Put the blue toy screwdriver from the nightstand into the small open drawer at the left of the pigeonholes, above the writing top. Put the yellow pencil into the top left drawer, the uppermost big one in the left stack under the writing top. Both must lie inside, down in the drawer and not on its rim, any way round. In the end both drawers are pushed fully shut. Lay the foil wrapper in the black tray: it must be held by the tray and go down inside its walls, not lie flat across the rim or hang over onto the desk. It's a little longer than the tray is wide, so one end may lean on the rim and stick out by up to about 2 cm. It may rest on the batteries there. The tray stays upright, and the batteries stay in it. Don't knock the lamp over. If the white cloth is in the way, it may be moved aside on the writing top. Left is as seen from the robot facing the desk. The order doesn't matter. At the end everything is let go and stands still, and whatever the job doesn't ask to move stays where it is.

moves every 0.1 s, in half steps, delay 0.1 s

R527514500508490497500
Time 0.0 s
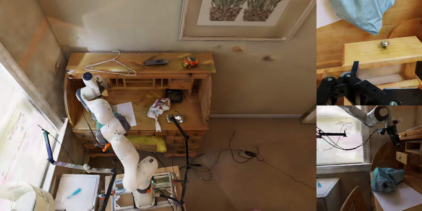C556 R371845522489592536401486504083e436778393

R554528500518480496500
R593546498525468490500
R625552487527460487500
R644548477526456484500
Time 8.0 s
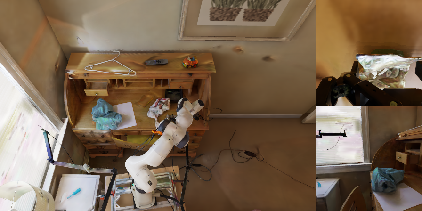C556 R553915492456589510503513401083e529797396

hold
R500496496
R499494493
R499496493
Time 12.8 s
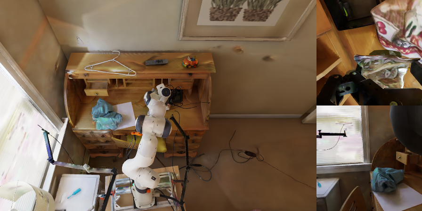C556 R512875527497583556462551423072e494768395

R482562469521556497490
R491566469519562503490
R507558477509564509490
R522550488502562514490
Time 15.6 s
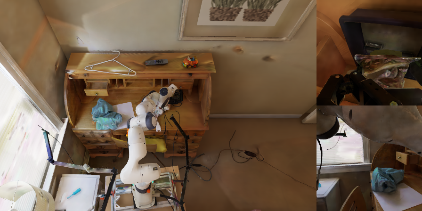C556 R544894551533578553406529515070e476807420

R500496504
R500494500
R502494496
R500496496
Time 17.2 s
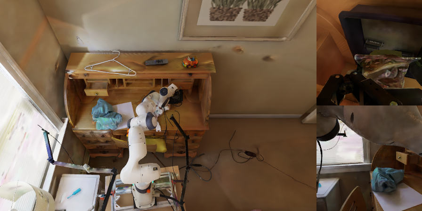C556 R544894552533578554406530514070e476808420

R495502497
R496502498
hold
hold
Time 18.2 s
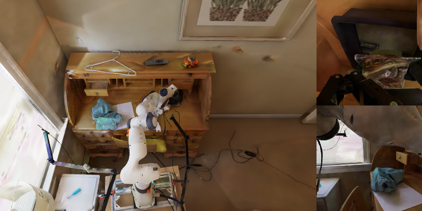C556 R541898551529578555404524515070e478809420

R532560525519504525490
R538552526520504523490
R535534524515502514490
R527522523512502508490
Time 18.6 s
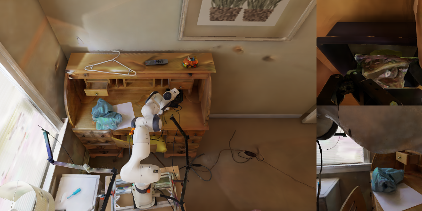C556 R544905552520578560402511518070e485811421

R519514521507502504514
R512512520506502501513
R512514520506502501513
R514516516504502500508
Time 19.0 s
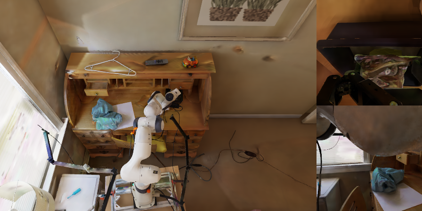C556 R544905553519577561402510518079e488812421

R515514514
R513504513
R508494515
R503486513
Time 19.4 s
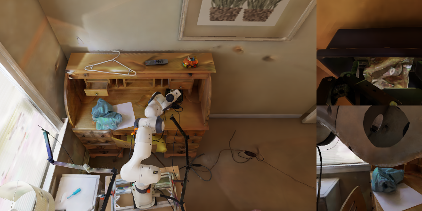C556 R546908553519577561402510519083e489816421

R498486508
R496492503
R497498496
R498502495
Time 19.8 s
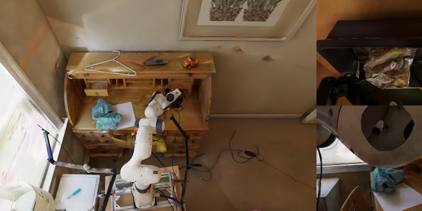C556 R546906555519575563402510519083e489817421

R498502495
R498502495
R498502495
R498502495
R498502495
R498502495
R498502495
R497500496
R497498496
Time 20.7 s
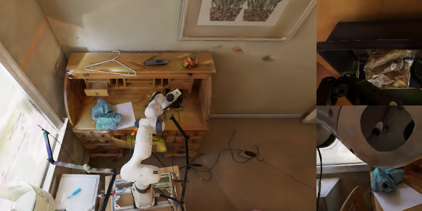C556 R546907555519576562402510519083e489817421

R496496498
R496496498
R496496498
R499496497
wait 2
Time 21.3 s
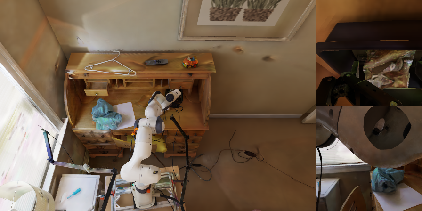C556 R546907555519576562402509519083e489817421

hold
hold
hold
hold
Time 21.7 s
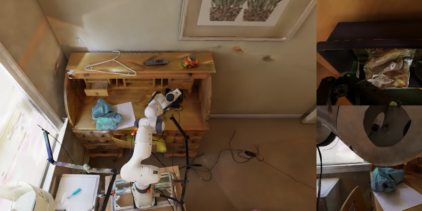C556 R546906554519576562402509519083e488816421

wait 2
R481476497495500497500
R464452491491500495500
R437440486483502494500
R420436482479502494500
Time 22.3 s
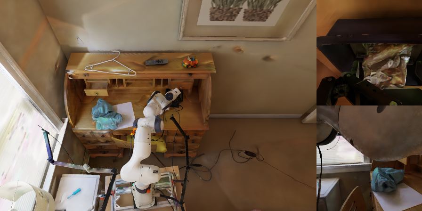C556 R543902554521578559402512518083e484812421

R405446465471504494500
R398456453466506496500
R389470426462508499500
R383476407462508501500
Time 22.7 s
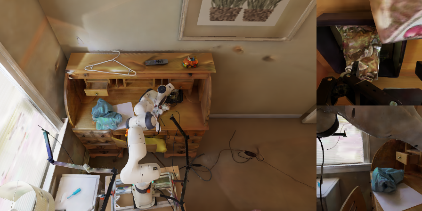C556 R527894550523586546403516518083e471803418

R381484381462508505500
R381490363462508508500
R386496348465508511500
R393498340468508515500
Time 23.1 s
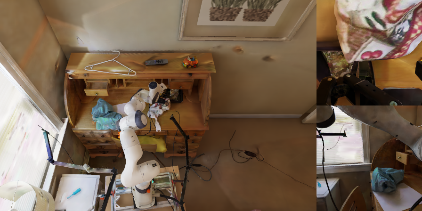C556 R510893533522594527403517519083e458792412

R399500332471506517500
R404502330473506518500
R410502329477506520500
R412502328478508520500
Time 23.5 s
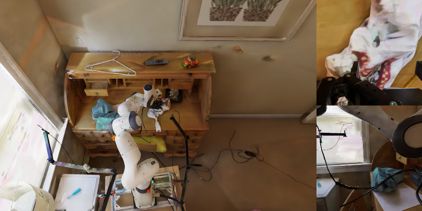C556 R498895512516598513403513521083e452780403

R417502328480508521500
R421500328483508520500
R427498331485508521500
R429498334485508521500
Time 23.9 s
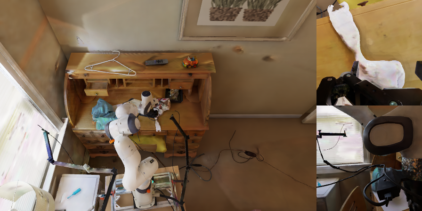C556 R486899482506600498404506526083e452767391

R436496347487508521500
R442494358490508520500
R460488410497504514500
R477482461504502509500
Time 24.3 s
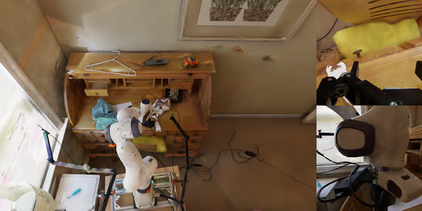C556 R477902457496599488405500530083e456759381

R492478503510500503500
R501478525510500498500
R503482533511500496500
R504484536509500496500
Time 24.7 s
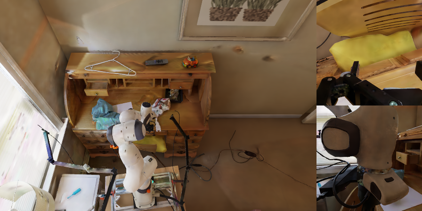C556 R476901454493599488405497530083e459756377

R503486530508500497500
R502490523
R502494514
R503498508
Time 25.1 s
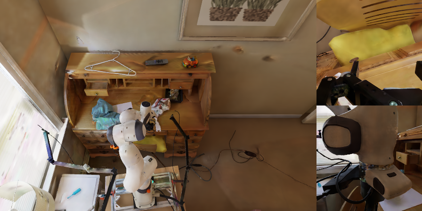C556 R476899457494599492405497530083e460756377

hold
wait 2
R498502499e498502504
R490506497497498496500e498502504
R479510494494496495500e497502505
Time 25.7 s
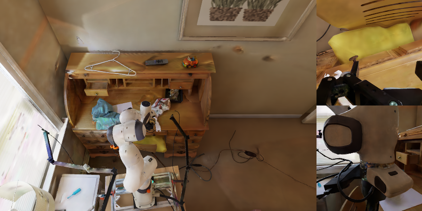C556 R476899458495600492405497530083e460756377

R460516491493494492500e499504506
R443520489492494489500e500504509
R429520489493492487500e502504510
R418520490496490487500e503504508
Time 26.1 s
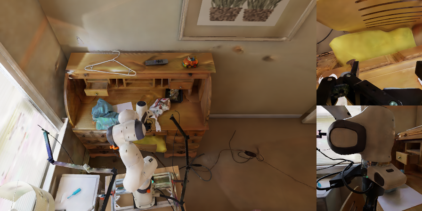C556 R469901456501599488404504526083e459756377

R406516491498488486500e505502507
R397512490501488485500e508502506
R386506490505486485500e510500503
R379498490509486487500e509498500
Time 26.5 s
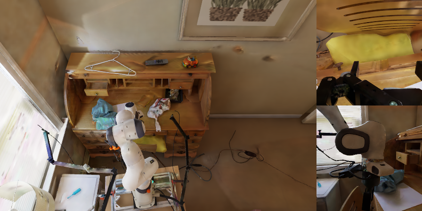C556 R453903455512599489403514519083e459757378

R371492489514486489500e510496498
R364484489518484491500e509496496
R359478487523484494500e510494494
R355470485527484496500e508494493
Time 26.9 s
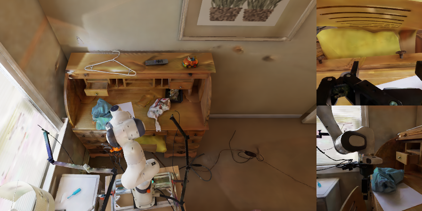C556 R432901454518598500402518512083e459756377

R354464482529486501500e507494490
R355458480529486504500e507494490
R359454478529486508500e508492488
R365452474529486510500e508492488
